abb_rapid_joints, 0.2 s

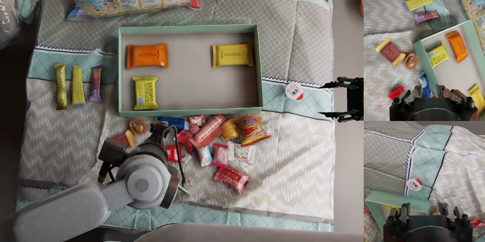R joints -56 52 30 77 164 -24 81, 421 -294 112, 14 60 -79, -96 -10 -25, 54. L joints 55 -57 31 -117 -99 -46 -69, 332 78 102, 50 -1 -86, 82 -32 48, 28. Camera 117 9 1176, 21 1 -98, 7 -100 0
T_ROB_R: MoveAbsJ [-56.0,51.5,29.6,76.6,164.0,-23.6,80.8], vmax, fine, tool0;
T_ROB_R: g_MoveTo 53.9;
T_ROB_L: MoveAbsJ [55.3,-56.5,30.6,-117.2,-99.0,-46.5,-69.0], vmax, fine, tool0;
T_ROB_L: g_MoveTo 27.9;

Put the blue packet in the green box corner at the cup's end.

T_ROB_R: g_MoveTo 54.0;
T_ROB_L: MoveAbsJ [65.7,-62.7,23.7,-116.6,-92.2,-45.8,-66.9], vmax, fine, tool0;
T_ROB_L: g_MoveTo 27.2;
